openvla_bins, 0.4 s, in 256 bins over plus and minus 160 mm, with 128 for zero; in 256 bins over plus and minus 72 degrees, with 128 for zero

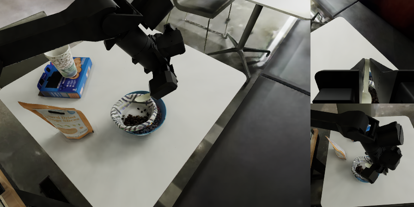R 50 -68 483, 61 40 68, 12 80 -59, 7. Camera 572, 0 -57 -82

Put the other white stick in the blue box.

52 86 136 123 112 124 0
